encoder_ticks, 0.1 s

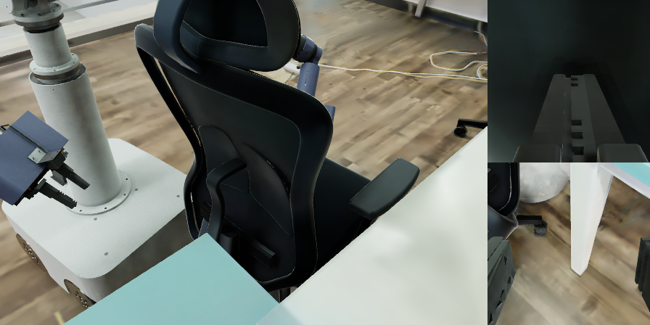R joints 9 26 3 -138 17 55 63, 374 -299 875, 63 34 -70, 48 -88 1, 41. L joints 2 83 -44 -68 -66 49 42, 600 81 796, 31 -76 -58, -93 -37 -1, 0. Camera 906 -510 1353, -46 62 -64, 80 60 0
2152,2344,2083,483,2242,2673,2761,41,2074,2990,1548,1275,1298,2605,2523,0

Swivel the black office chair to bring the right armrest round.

2152,2344,2083,483,2242,2673,2761,41,2085,2987,1551,1255,1298,2612,2526,0
